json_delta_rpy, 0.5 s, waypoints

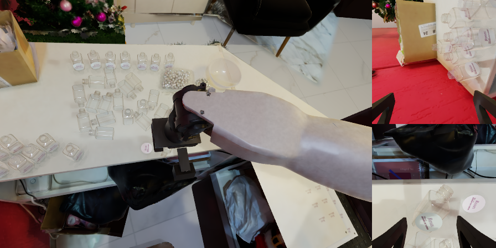R 484 -186 41, 7 -1 -100, 6 100 -1, 55. L 444 239 114, 93 0 -37, -37 -1 -93, 89. Camera 330 -54 551, 34 -33 -88, -25 -94 25

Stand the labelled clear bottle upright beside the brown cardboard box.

{"right": {"position": {"x": -6.5, "y": 2.9, "z": -6.8}, "rotation": {"roll": -2.7, "pitch": -23.9, "yaw": -22.0}, "grip": 0.62}}
